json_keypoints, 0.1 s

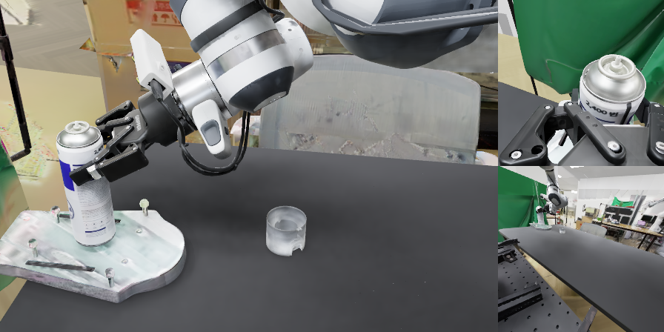R 508 602 160, -39 82 -43, 90 44 2, 61. Camera -153 218 617, 82 18 -54, 22 -98 0
{"arm": {"points": [553.9, 504.1, 211.3, 471.0, 584.3, 159.0, 544.0, 619.7, 160.5]}}

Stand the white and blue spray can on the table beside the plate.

{"arm": {"points": [552.9, 477.9, 256.7, 486.2, 565.5, 204.9, 522.5, 583.9, 205.1]}}
